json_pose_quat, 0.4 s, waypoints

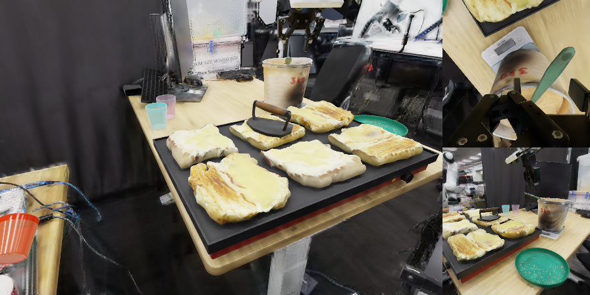R 709 -240 260, 19 -15 -97, 67 74 1, 62. Camera 205 528 382, 66 -57 -48, -66 -75 -2
{"arm": {"position": [0.709, -0.240, 0.260], "rotation": [0.115, 0.356, 0.927, -0.036], "gripper": 0.062}}

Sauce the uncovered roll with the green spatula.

{"arm": {"position": [0.721, -0.219, 0.251], "rotation": [0.108, 0.468, 0.875, -0.057]}}
